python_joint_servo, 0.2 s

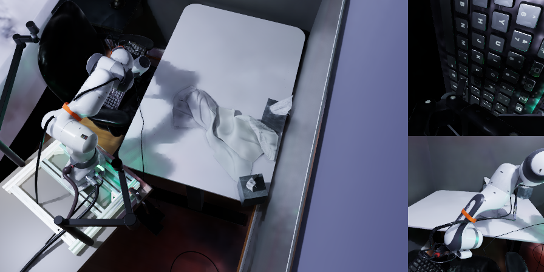R joints 9 73 21 -85 38 157 132, 565 376 -161, -6 57 -82, 43 -73 -54, 84. Camera -188 -884 1710, 35 29 -89, 64 -77 0
arm.servo_j([0.160, 1.280, 0.370, -1.476, 0.657, 2.746, 2.298])
arm.gripper.move(0.084)

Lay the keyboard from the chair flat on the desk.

arm.servo_j([0.161, 1.318, 0.372, -1.429, 0.656, 2.730, 2.296])
